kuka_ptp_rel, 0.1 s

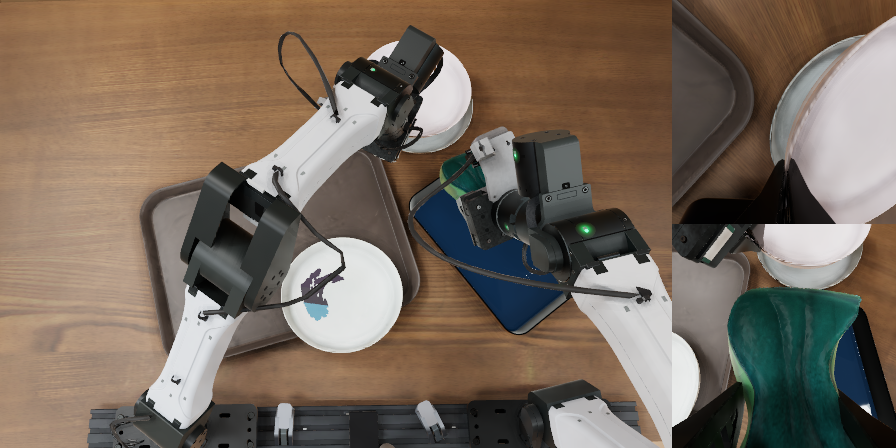R joints 12 69 49 -37 -5 -9, 295 -165 163, 50 21 -84, 39 -92 0, 51. L joints -36 136 115 -52 -3 -97, 441 -58 77, 28 -15 -95, 84 -45 32, 3. Camera 32 24 890, 30 1 -95, -2 -100 -1

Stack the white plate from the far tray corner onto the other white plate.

R: GRIP(47.3)
L: PTP_REL {A1 -0.02, A2 -0.04, A3 -0.12, A4 0.13, A5 -0.10, A6 -0.02}
L: GRIP(0.0)
